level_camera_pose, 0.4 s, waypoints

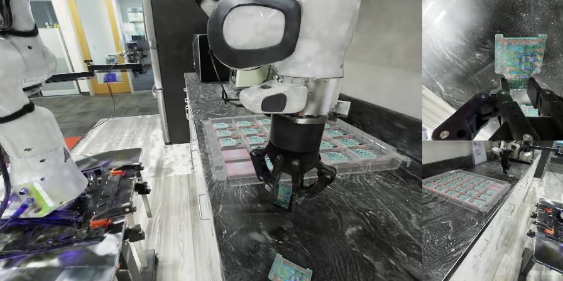R 119 267 279, -5 100 -7, 80 0 -60, 29. Camera 324, -2 45 89, 100 3 0
R530567320495600493580500440029

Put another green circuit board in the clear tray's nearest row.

R527564335501599489599501511000
